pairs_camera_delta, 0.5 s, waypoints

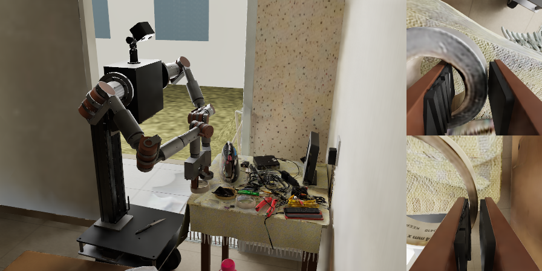R -38 230 1690, -1 94 34, -36 31 -88, 7. L 14 187 1907, 0 94 33, -5 -33 94, 24. Camera 876, 0 -94 -34

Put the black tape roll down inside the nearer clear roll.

R: position x=+0 y=+0 z=+0 grip=-7 | L: position x=+11 y=+0 z=-4 rotation rx=+0.6 ry=-2.0 rz=-0.4 grip=-24
